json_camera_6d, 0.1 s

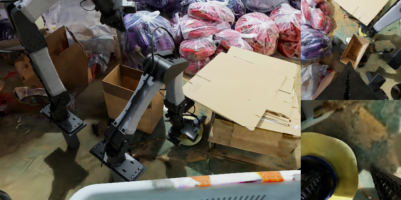R 156 185 1083, 29 73 62, -59 65 -48, 94. L -106 -269 853, 45 54 71, 2 79 -61, 0. Camera 929, 0 -70 -71
{"right": {"position": [0.156, 0.185, 1.083], "rotation": [0.754, 0.231, -0.615, -0.591, 0.647, -0.481], "gripper": 0.094}, "left": {"position": [-0.106, -0.269, 0.853], "rotation": [0.891, -0.287, -0.351, 0.016, 0.793, -0.609], "gripper": 0.000}}

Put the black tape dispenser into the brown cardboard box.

{"right": {"position": [0.156, 0.185, 1.083], "rotation": [0.754, 0.232, -0.615, -0.591, 0.647, -0.481], "gripper": 0.090}, "left": {"position": [-0.106, -0.269, 0.854], "rotation": [0.891, -0.286, -0.351, 0.016, 0.794, -0.608], "gripper": 0.000}}
